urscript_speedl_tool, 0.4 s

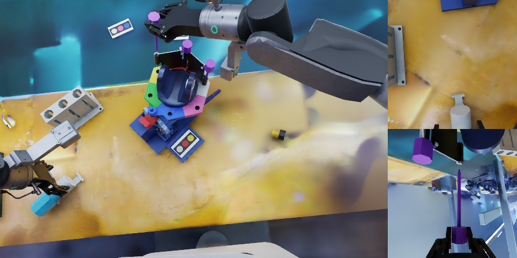R -110 536 368, -80 45 39, -50 -14 -86, 23. L -393 756 70, 3 100 4, 64 1 -77, 64. Camera 854, -6 97 25, 100 6 0

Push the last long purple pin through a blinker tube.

speedl(in_tool([0.000, 0.000, 0.000, 0.00, 0.00, 0.00]), a=5) # right
rq_move(255) # right
speedl(in_tool([-0.021, 0.011, 0.006, -0.05, -0.03, -0.05]), a=5) # left
rq_move(23) # left
